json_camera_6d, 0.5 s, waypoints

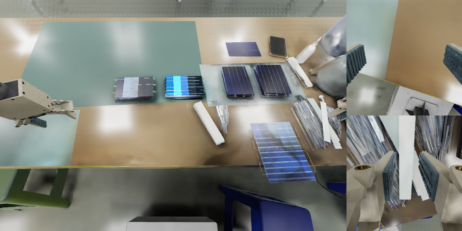R 599 -2 542, 0 47 88, 94 31 -16, 24. L -339 15 452, -6 32 95, 94 -29 16, 76. Base. Head 0 62. Camera 542, 1 -47 -88
{"right": {"position": [0.599, -0.002, 0.542], "rotation": [0.348, -0.827, 0.442, 0.937, 0.307, -0.164], "gripper": 0.024}, "left": {"position": [-0.339, 0.015, 0.452], "rotation": [-0.330, -0.902, 0.281, 0.942, -0.294, 0.161], "gripper": 0.076}, "base": [0.000, 0.000, 0.000], "head": [0.000, 1.081]}

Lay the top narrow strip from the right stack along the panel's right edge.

{"right": {"position": [0.599, 0.000, 0.546], "rotation": [0.344, -0.828, 0.442, 0.939, 0.305, -0.160], "gripper": 0.016}, "left": {"position": [-0.339, 0.015, 0.452], "rotation": [-0.333, -0.903, 0.270, 0.941, -0.301, 0.156], "gripper": 0.076}, "base": [-0.001, 0.000, 0.001], "head": [0.000, 1.079]}
